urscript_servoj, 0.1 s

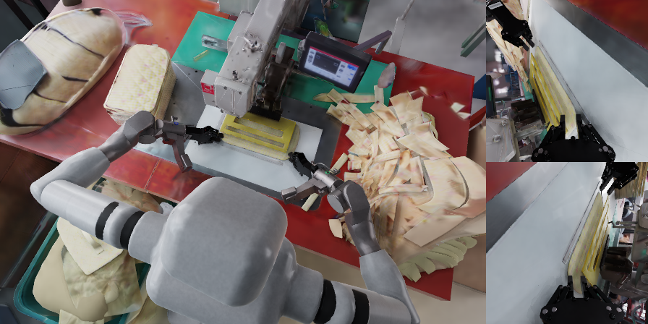R joints 9 46 -33 -107 -46 -19 31, 426 -69 29, 48 69 -54, 38 39 84, 14. L joints -8 64 31 -94 40 -42 -10, 412 200 26, 38 -76 -53, -33 42 -85, 18. Camera -20 -46 1050, 34 12 -93, 34 -94 0
servoj([0.1600, 0.8043, -0.5778, -1.8627, -0.7963, -0.3370, 0.5353]) # right
rq_move(206) # right
servoj([-0.1415, 1.1241, 0.5461, -1.6415, 0.6958, -0.7295, -0.1784]) # left
rq_move(188) # left

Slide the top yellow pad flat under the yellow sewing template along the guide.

servoj([0.1417, 0.8263, -0.5672, -1.8759, -0.7869, -0.3409, 0.5258]) # right
rq_move(204) # right
servoj([-0.1242, 1.1476, 0.5357, -1.6424, 0.6969, -0.7341, -0.1524]) # left
rq_move(189) # left
